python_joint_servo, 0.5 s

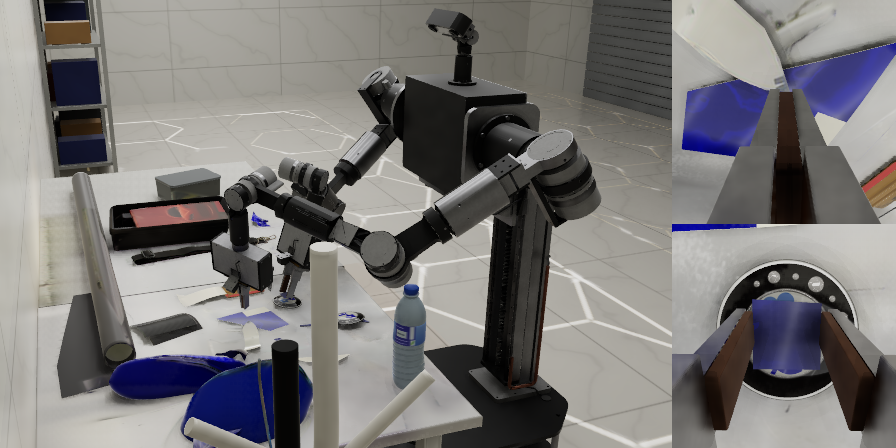R joints 146 -110 -130 -73 13 109 36, 469 5 38, 34 7 -94, 21 -98 0, 28. L joints -147 -98 145 -61 -54 93 -91, 601 106 71, -8 -25 -97, 60 -79 15, 0. Camera 946 1676 849, -32 -88 -34, -94 34 0
right.servo_j([2.540, -1.912, -2.264, -1.276, 0.232, 1.901, 0.628])
right.gripper.move(0.028)
left.servo_j([-2.565, -1.713, 2.534, -1.056, -0.935, 1.627, -1.584])
left.gripper.move(0.000)

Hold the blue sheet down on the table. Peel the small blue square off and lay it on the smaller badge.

right.servo_j([2.528, -1.907, -2.275, -1.265, 0.229, 1.877, 0.629])
right.gripper.move(0.024)
